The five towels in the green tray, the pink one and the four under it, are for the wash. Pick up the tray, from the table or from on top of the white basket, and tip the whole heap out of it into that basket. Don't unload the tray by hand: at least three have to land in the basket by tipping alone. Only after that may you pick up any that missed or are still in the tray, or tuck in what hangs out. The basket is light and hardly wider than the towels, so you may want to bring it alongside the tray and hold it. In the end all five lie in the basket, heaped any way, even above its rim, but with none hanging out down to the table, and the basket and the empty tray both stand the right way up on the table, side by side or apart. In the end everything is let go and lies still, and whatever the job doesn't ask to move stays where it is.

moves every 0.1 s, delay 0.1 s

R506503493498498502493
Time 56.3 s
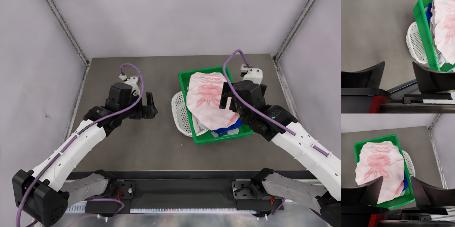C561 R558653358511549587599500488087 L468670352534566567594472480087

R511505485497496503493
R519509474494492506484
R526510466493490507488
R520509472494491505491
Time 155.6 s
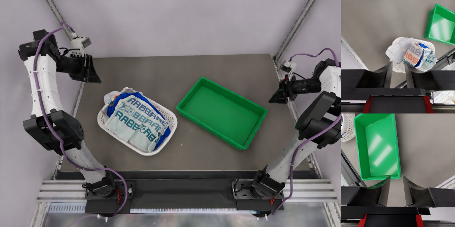C561 R604681374433565536565529570040 L417650378546575547587473458037

hold
hold
hold
hold
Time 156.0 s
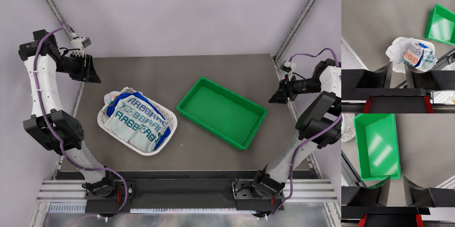C561 R604681374433565536565529570040 L417650378546575547587473458037

hold
hold
hold
hold
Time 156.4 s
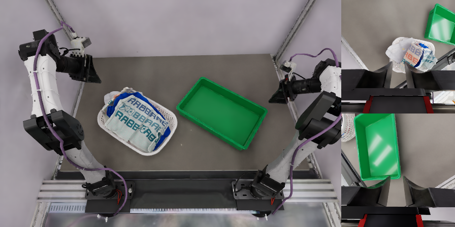C561 R604681374433565536565529570040 L417650378546575547587473458037

done
